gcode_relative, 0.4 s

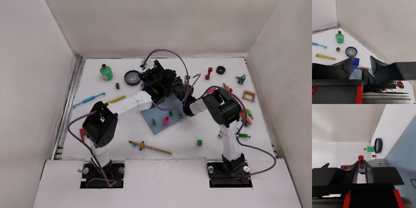R 460 18 126, 83 56 0, 0 -1 -100, 16. L 430 79 258, 86 51 -7, 49 -78 39, 57. Camera -169 41 950, 50 1 -87, -1 -100 -1

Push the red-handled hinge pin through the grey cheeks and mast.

T1 G91 G1 X-0.2 Y0.5 Z0.0 A0.0 B0.0 C0.0 S0.0
T2 G91 G1 X0.5 Y-0.6 Z-0.1 A0.1 B-0.1 C-0.4 S57.9
